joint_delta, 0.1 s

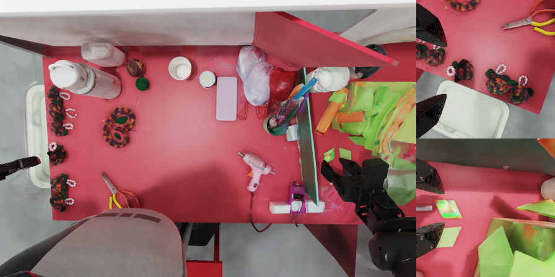R joints -73 -108 137 -97 -70 -3 10, 139 -581 32, 38 5 -92, 13 -99 0, 48. L joints -38 113 -79 -137 -44 -25 -41, 147 375 146, -3 -5 -100, -33 94 -4, 78. Camera 296 -203 848, -10 4 -99, -1 -100 -4

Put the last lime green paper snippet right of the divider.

R548391393422542557539501 L500500500500500500500501
